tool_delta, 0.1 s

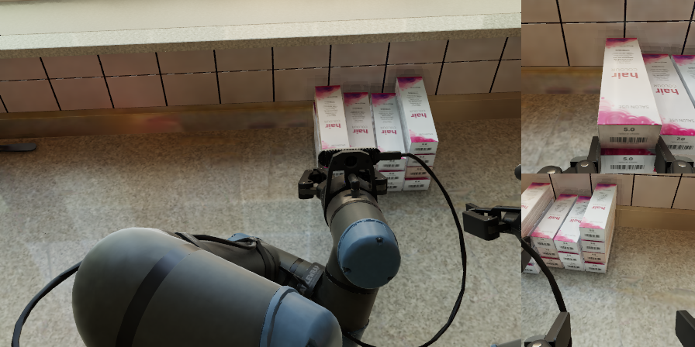R 312 733 551, -13 64 76, 98 0 17, 88. L 95 811 695, -4 45 89, 100 0 4, 46. Camera 897, -3 76 65, 100 4 0

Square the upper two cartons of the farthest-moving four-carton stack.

R500500500500500500500 L499500501499500500490
